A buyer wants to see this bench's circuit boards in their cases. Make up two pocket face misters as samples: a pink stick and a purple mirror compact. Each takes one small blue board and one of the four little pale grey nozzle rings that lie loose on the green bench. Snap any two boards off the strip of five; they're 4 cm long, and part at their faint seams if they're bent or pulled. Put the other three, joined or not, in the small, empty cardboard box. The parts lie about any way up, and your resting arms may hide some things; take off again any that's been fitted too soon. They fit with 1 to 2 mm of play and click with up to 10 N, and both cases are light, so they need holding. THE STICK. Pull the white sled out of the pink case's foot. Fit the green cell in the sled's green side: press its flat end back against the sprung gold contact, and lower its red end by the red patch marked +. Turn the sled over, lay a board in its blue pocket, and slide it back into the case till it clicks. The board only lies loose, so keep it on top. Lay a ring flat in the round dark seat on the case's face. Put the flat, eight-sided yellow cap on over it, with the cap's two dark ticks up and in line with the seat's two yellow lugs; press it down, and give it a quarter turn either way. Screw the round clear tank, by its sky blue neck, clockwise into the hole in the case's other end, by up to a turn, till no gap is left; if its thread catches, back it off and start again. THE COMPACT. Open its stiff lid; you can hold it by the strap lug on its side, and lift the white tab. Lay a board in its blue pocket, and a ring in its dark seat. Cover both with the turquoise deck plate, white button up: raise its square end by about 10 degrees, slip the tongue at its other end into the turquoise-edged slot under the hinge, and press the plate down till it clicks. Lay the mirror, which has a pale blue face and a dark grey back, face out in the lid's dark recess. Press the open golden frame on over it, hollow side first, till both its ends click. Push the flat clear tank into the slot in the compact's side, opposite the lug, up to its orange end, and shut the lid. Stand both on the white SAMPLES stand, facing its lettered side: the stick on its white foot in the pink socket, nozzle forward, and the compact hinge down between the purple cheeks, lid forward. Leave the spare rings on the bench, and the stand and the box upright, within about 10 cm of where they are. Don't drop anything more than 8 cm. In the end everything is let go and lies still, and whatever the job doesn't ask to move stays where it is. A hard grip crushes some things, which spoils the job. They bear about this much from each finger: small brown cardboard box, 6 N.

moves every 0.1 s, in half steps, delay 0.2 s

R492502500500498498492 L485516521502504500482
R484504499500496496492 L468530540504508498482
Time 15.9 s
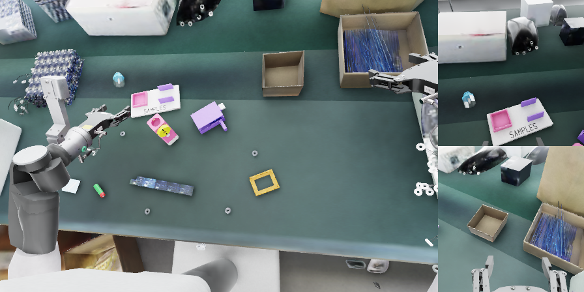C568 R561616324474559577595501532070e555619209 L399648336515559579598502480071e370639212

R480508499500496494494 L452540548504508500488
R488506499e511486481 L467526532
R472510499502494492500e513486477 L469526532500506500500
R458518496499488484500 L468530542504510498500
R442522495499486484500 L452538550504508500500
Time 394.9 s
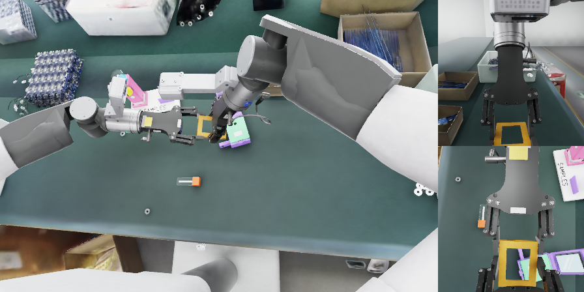C568 R469641312451587502507502600055e558570255 L465640312596525493493498400056e345590269

hold
hold
hold
L500498500500500500514
L500498500500500500514
L500500500500500502511
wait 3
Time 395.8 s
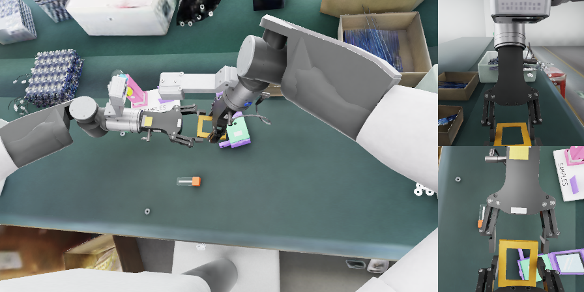C568 R469641312451587502507502600055e558570255 L465640312596526493493498400068e344590269

hold
L498500498
L496500500
L484496501
L472494501
L460494504500498500500
L454496504
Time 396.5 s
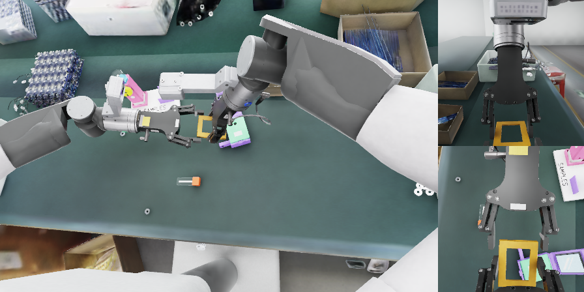C568 R469641312451587502507502600055e558570255 L463640312596526493493498400068e343589268

R500504506502506502490 L464522504500492502500
R502508510504512506490 L478546505500488506500
R504512510504516508490 L496566494498488508500
R505514512506518508490 L508572496498486508500
R505516512506518508490 L514576491498488506500e512538495
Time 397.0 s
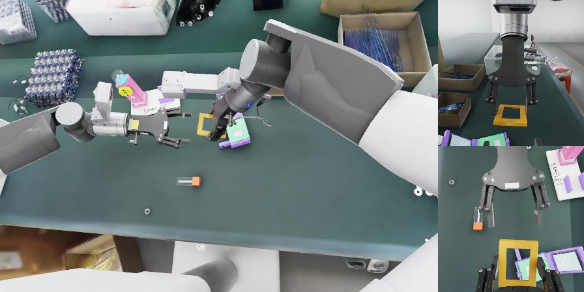C568 R469642313449586507513500599055e559571253 L455645314596529500500499400068e340589264

R504516510506518508490 L516574491498488506500e514542495
R505516512506520508490 L514574497496486508500
R503516512506520510490 L516574495496486508500
R500512506504512506490 L510550494498492504500
R502514508504516508490 L510552492498494504500
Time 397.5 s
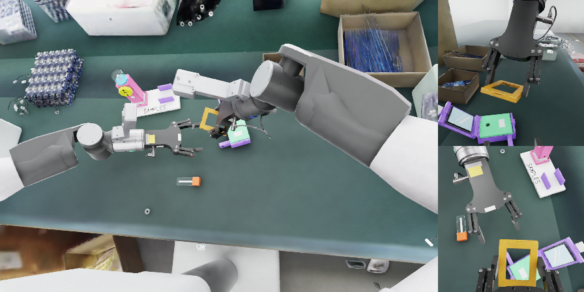C568 R470646318446581522530495595055e562576248 L458663314593536512513500401068e342597263

R503516518509524512490 L510564502500488506500
R507520512506520508490 L512558493498490506500
R504520510506522510490 L510540492498494504500
R503520520511528513490 L506532498498496504500
R507528520509530514490 L504522496e506518494
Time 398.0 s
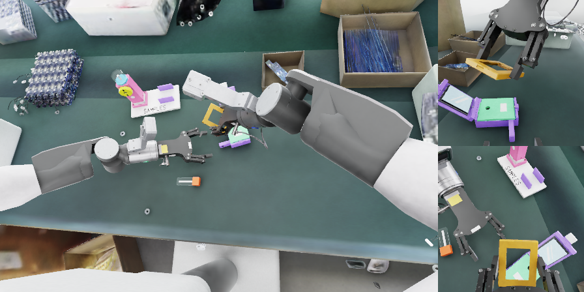C568 R472650322445575537547491588055e564580243 L460676313590540519521500402068e346602264

R507530518509532514490e501540482 L502510496e502512492
R505528520511532513490e497544482
R503532516509532516490
R503532516509532516490
R503532518509530514490
